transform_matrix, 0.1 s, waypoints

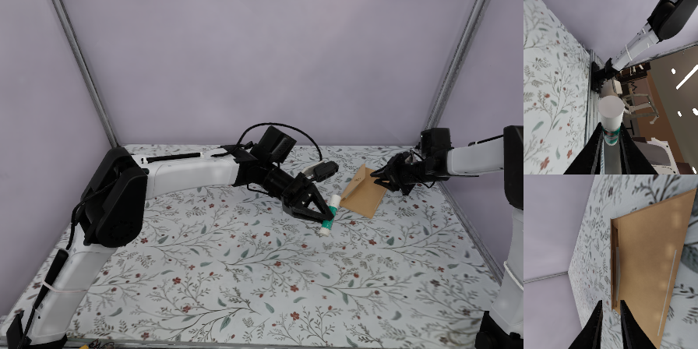R 492 -326 70, 56 55 -62, -35 -53 -77, 23. L 230 -123 191, -60 -77 -20, -41 8 91, 18. Camera -175 -7 646, 76 2 -65, 2 -100 -2
right matrix: 0.751 -0.350 0.560 0.492 -0.652 -0.526 0.545 -0.326 0.104 -0.775 -0.624 0.070; gripper: 0.023
left matrix: 0.687 -0.406 -0.602 0.230 -0.629 0.083 -0.773 -0.123 0.364 0.910 -0.198 0.191; gripper: 0.018

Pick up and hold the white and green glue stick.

right matrix: 0.755 -0.335 0.564 0.492 -0.646 -0.527 0.552 -0.326 0.112 -0.781 -0.614 0.077
left matrix: 0.675 -0.417 -0.608 0.229 -0.630 0.103 -0.770 -0.121 0.383 0.903 -0.193 0.200; gripper: 0.000
